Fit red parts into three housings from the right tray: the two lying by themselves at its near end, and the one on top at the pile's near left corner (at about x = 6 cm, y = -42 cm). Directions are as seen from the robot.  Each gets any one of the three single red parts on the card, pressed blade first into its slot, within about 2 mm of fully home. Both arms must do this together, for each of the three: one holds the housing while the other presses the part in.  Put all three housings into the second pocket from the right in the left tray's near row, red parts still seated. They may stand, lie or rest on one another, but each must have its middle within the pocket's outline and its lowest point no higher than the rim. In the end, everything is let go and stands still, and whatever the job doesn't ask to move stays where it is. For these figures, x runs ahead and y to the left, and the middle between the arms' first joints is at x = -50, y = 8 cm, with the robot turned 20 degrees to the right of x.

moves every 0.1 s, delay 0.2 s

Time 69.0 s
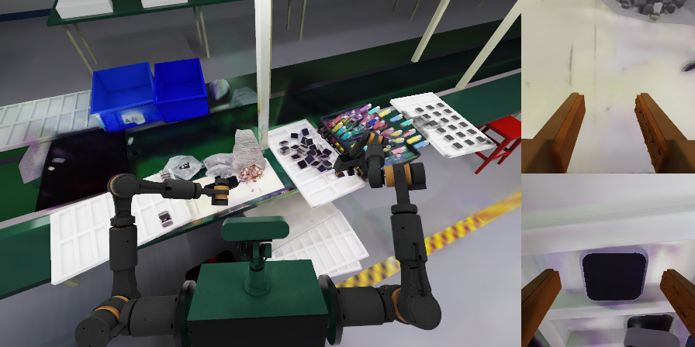C552 R603748440497599510406500466059e592650360 L454742412485586549594497533029e400647349

L561518505503522501500e519549511
L544512502503514500500e515537506
L525508500502508500500e509522503
L509505499e503509501
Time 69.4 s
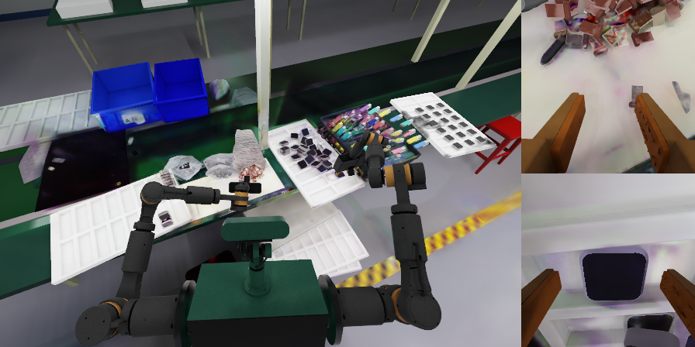C552 R603748440497599510406500466059e592650360 L483749418503582557600500494029e408668357

L502502499
hold
hold
hold
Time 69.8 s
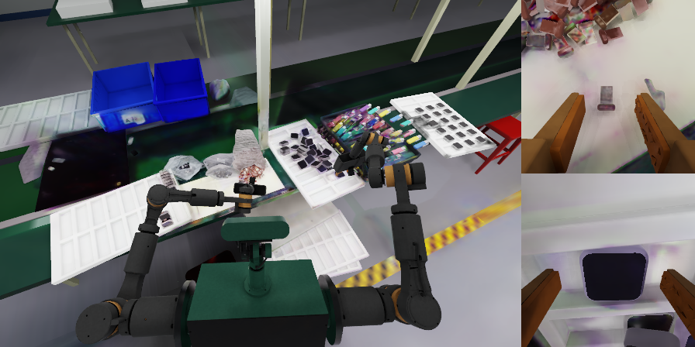C552 R603748440497599510406500466059e592650360 L487751418506582557599500490029e410673357

R499502500 L499502501500500500493
R498503501501499500500 L499504501500500500493
R497503501 L499504501
R498503500500499500500 L499504501
R499502500 L499503501
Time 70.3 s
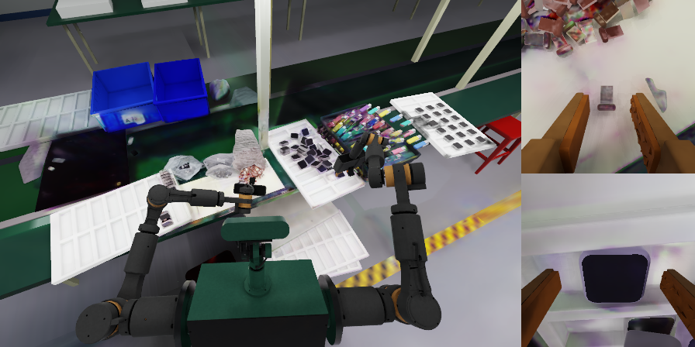C552 R603748440497599511406500465059e592650360 L487752418506582557599501489024e410673357

R499503500 L499503500
R499503500 L500503500
R500503500 L500502500
R500503501 L500502500
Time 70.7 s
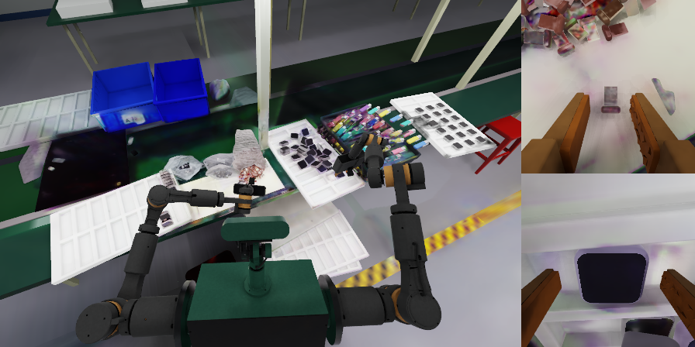C552 R603749440497599511406501465059e592650360 L486753418505582558599501490024e410674358

R500503500 L500502500
R500503500 L500502500
R500502500 L500502500
R500502500 L500502499
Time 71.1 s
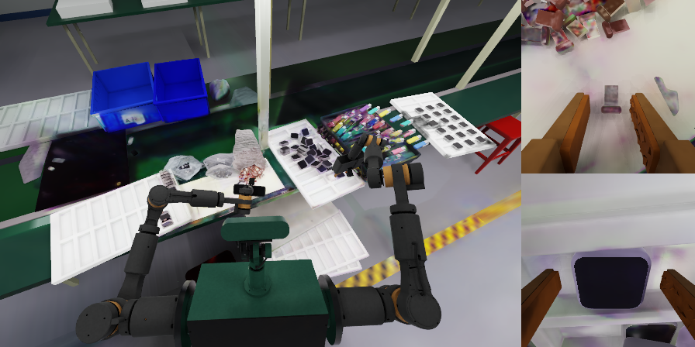C552 R602750440497599511406501465059e592651361 L486754418505582558599501490023e410675358

R500502500 L499502500
R500502500 L500502500
R500503500 L500502500
R500503500 L500502500
